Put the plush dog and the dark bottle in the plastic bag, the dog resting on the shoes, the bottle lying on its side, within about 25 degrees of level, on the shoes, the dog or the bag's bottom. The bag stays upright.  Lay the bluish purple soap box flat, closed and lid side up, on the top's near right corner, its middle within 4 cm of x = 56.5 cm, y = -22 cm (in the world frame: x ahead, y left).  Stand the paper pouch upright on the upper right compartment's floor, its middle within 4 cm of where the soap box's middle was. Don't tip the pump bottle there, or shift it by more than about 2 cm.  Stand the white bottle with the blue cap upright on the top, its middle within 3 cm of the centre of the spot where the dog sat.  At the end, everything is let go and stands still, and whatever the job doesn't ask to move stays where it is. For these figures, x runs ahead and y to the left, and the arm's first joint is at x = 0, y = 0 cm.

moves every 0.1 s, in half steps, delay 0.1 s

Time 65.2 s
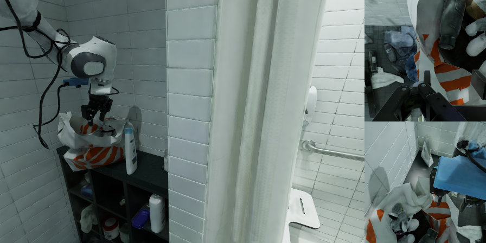C519 R407567429469594516535496594055e404459311

R525456483490446485500
R525478474493444486500
R525496470496442487500
R525516461499442489500
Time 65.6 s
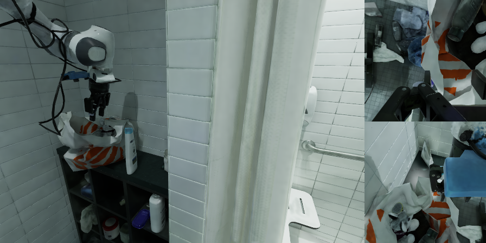C519 R410562426477597505511497599055e404459311

R525530455502442490500
R523540447502440490500
R523546442504440489500
R523546442508440489500
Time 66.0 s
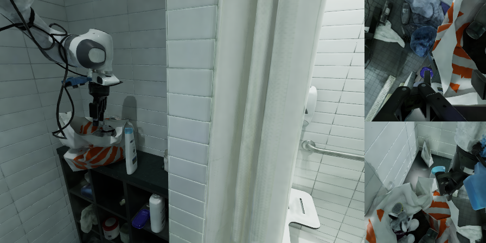C519 R413566421483599499484498599055e403459311

R523544442508442489500
R522544440508442489500
R520542441508442489500
R521542443508440489500
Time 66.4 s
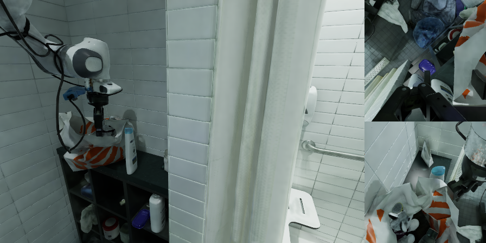C519 R417574414490599498458498591055e403459308

R521542443508440489500
R523548442510440488500
R524554444510442488500
R526566448508448489500
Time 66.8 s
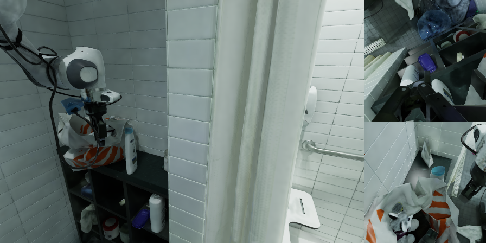C519 R419582407497600500435498576055e403458305

R529576455509454491500
R532580460509460491500
R534586470508466494500
R534592479506472495500
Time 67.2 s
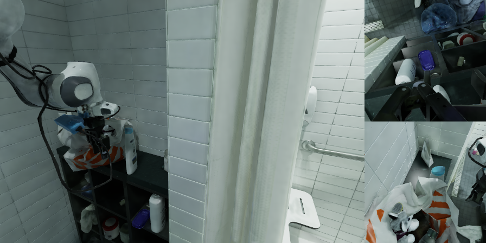C519 R422593400502600505420499561055e403458306

R536598487506476495500
R532578493505482496500
R533580495503484496500
R534584497505484496500
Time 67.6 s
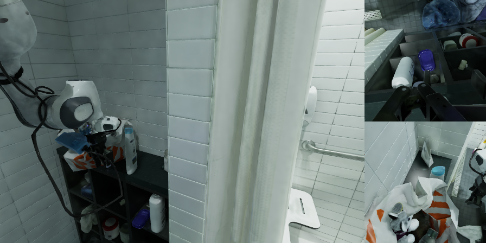C519 R424605397504600509415499553055e405460313

R538594497505484496500
R536578496503488496500
R536584496503488496500
R538588500505486496500
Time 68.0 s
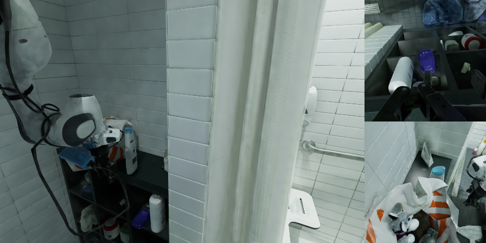C519 R426617396505599512413499549055e407464322

R539596499505486496500
R535582499503488496500
R534588501503488496500
R536590509505488496500
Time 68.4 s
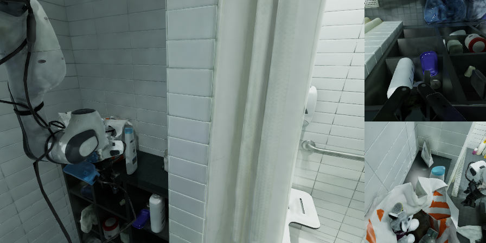C519 R429628395506599515411499546055e411471332

R537600516506488495500
R534584515505488496500
R536592518505490496500
R540596523505490493500
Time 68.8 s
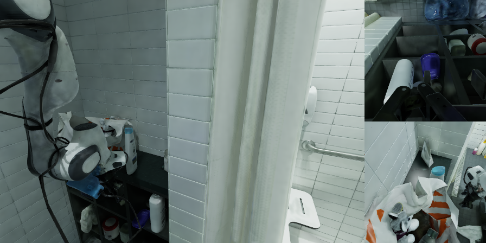C519 R431638395507598518410498543055e414479342

R544604527507490492500
R540584523505492493500
R544590526505492493500
R548592530507494492500
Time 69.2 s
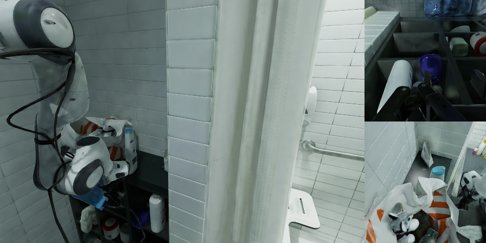C519 R433649397508597522409498542055e417490351

R551598535507494492500
R554608538509494491500
R554612543508494489500
R554612543508496489500
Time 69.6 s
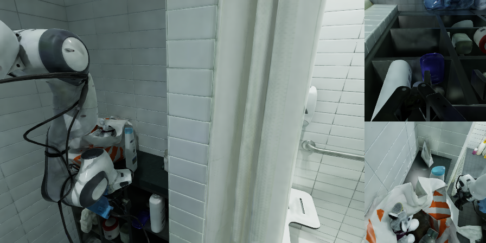C519 R435660401509596526409497542055e420502357

R552608543508496489500
R551600542508496489500
R549588536508496489500
R548576530508496489500
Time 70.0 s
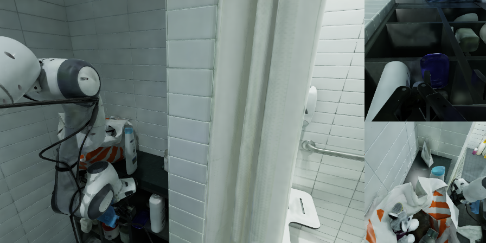C519 R438673406511595530409497542055e422516362

R544562523506498490500
R542552517505498491500
R541544516503498492500
R540540514503498492500
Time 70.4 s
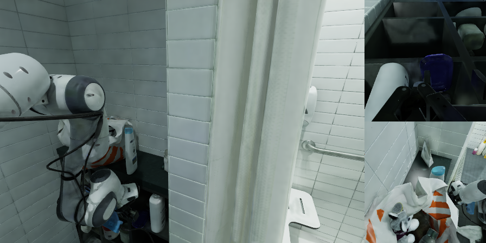C519 R440680410512594533409497541055e423525364

R538536510502498490500
R536536509500498491500
R535536508500498491500
R537534507500498491500
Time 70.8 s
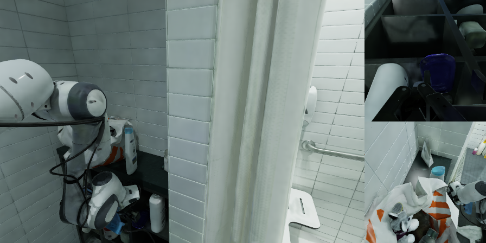C519 R441683411512593534409496542055e423529364

R536530505500498491500
R534524501500498491500
R533520499500498491500
R532516498498498492500
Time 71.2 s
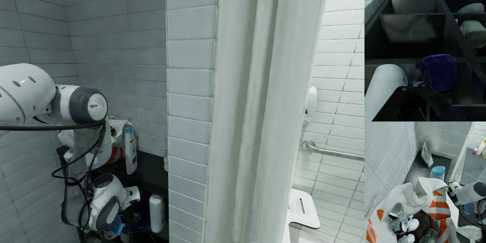C519 R441685413512593535409496541055e423531364

R531516496498498492500
R531514496498498492500
R527514496498498492500
R517512498
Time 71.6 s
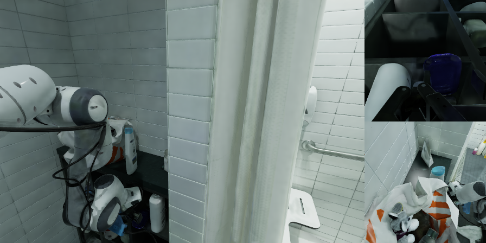C519 R444686412514593535409498541055e423532364

R507506501
hold
hold
R498496501
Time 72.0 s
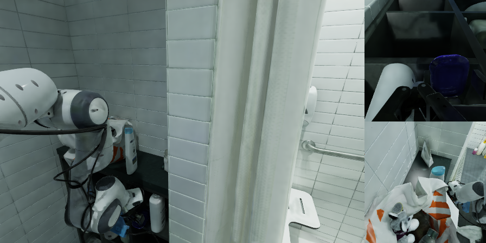C519 R446688412516592535409500541055e423534365

R497496499
R497498499
R497498499
hold
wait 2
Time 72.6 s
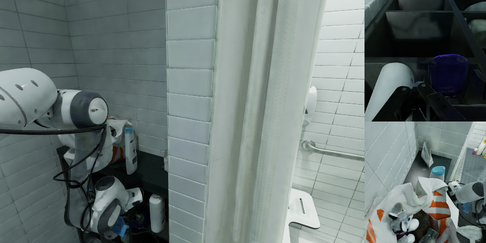C519 R445687412516592535409500541055e423534365

R501498497
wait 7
R499498498501500502530
R499498498501500502530
R499498498501500502527
R499498498501500502518
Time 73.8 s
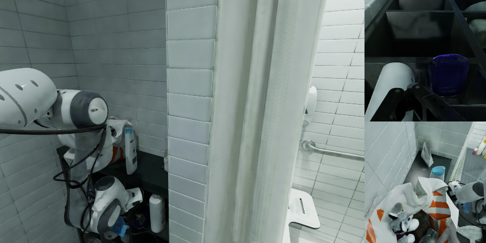C519 R446687412516592535409500541070e423534365

R499498498501500502509
hold
hold
hold
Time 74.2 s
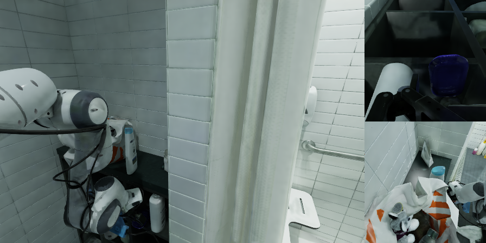C519 R445687412516592535409500541084e423534365

hold
hold
R496498502
R496498502
